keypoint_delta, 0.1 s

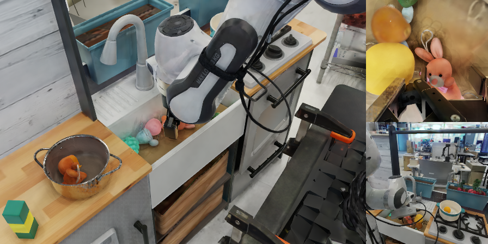R -18 743 693, -1 99 17, -23 16 -96, 59. Camera 823, 0 72 69, 100 0 0

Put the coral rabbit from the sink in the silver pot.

R499501500504501494506499503
